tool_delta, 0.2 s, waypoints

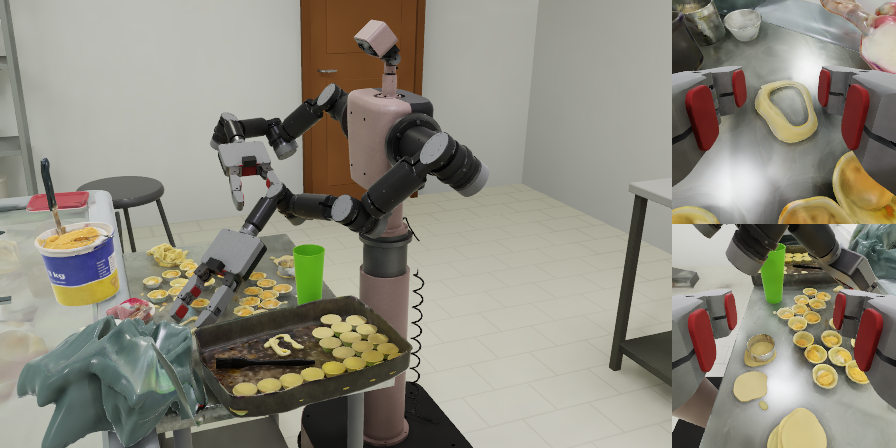R -218 643 1949, 32 41 -85, -94 3 -34, 105. L -364 822 1550, -49 61 -63, -77 5 64, 80. Base. Camera 845, 0 34 94, 100 0 0

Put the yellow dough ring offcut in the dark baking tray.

R500499500499500499501 L507502500499502499499 B500500500
